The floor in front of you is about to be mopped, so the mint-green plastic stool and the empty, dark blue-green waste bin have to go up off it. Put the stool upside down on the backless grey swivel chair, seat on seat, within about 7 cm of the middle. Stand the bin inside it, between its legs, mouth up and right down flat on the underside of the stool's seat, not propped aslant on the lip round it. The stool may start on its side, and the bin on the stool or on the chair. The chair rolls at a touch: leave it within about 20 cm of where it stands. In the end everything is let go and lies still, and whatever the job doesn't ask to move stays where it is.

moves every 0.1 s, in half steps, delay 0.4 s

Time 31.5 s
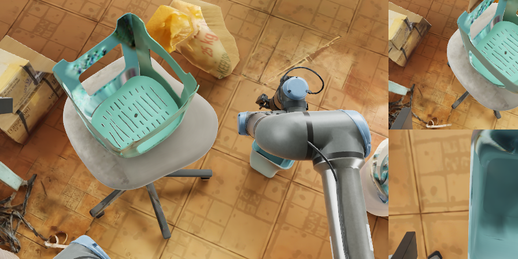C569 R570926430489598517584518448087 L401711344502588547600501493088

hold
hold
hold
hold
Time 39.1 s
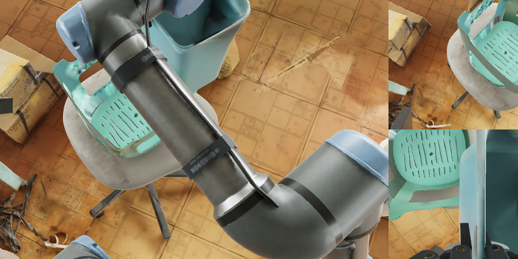C569 R466716390503599510578491561007 L401711344502588547600501493088

R429526502
R455516503
R461514502
R478506500
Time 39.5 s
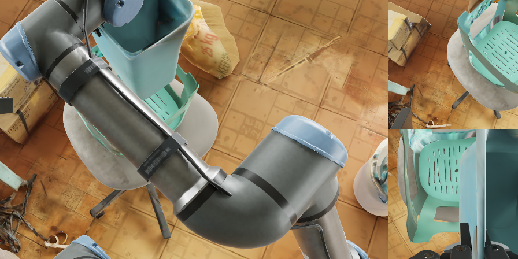C569 R445723389503599511575491566007 L401711344502588547600501493088

R488500502
R498496500
R498496500
hold
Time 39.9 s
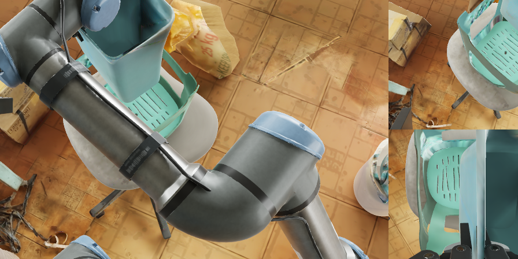C569 R438726390503599511575491566007 L401711344502588547600501493088

R498496500
R500496500
R500496500
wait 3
R502510502500500502493
R504524503
R511558508495498503493
R516584511495498503493
R520608514495498505493
R518614511
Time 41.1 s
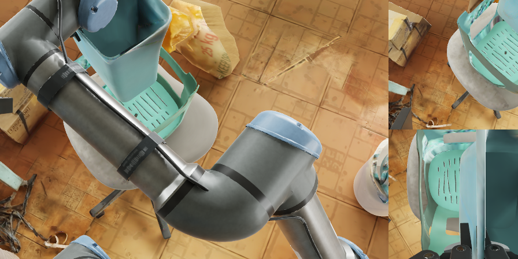C569 R438728390501599511575491566007 L401711344502588547600501493088

R515618509497500504493
R511620506
R504620503
R502622500
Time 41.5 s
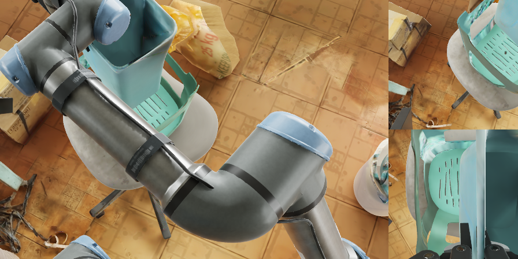C569 R441747392499600509574495567007 L401711344502588547600501493088

R496610497501500496493
R497594495
R493576495
R493572493500500498493
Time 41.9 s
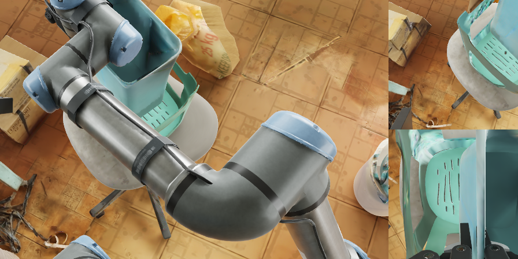C569 R442765393498600509574496567007 L401711344502588547600501493088

R489566490501500496493
R489566490
R491556490501500496493
R495548493
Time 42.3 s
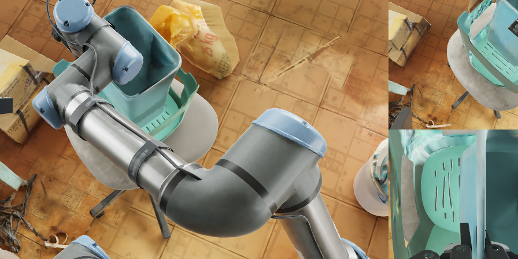C569 R441781392500600510574494566007 L401711344502588547600501493088

R499528496
R500516498
R500508498
R500508498
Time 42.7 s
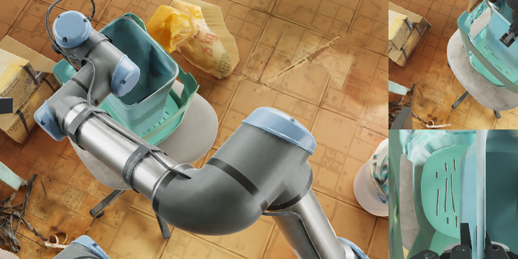C569 R439789390501599511574492566007 L401711344502588547600501493088

R500506498
hold
hold
hold
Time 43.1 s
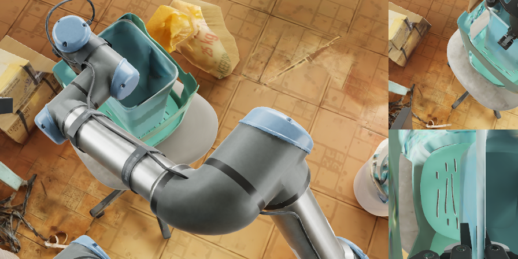C569 R439790390501599511574492566007 L401711344502588547600501493088

R500502500
R500504500
R500506500
R500506500
R500506500
R500506500
R500506500
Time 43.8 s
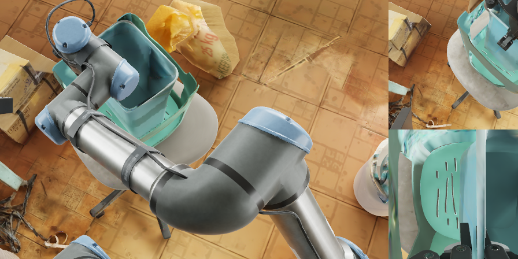C569 R439791390502599510574492566007 L401711344502588547600501493088

R500504500
R500504500
R500506500
R500506502
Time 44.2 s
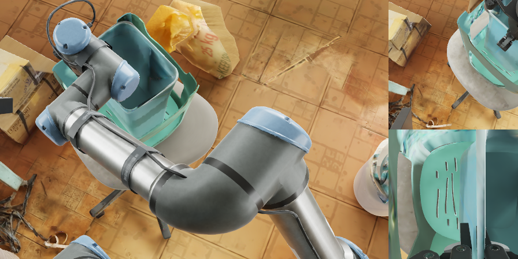C569 R439792390502599510574492566007 L401711344502588547600501493088

R500506500
R500504500
R500504500
R500504502
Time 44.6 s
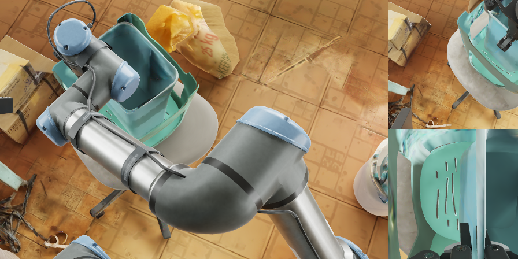C569 R439793390502599510574492566007 L401711344502588547600501493088

R500506500
R500506500
R500508500
R502508500
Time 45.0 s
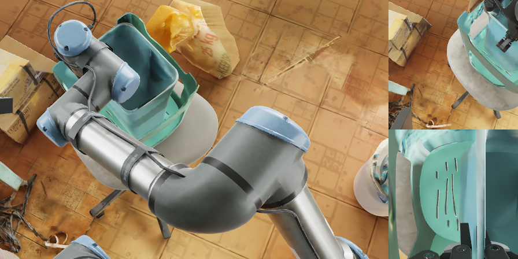C569 R439794390501599511574492566007 L401711344502588547600501493088

R500500500
R500500500
hold
hold
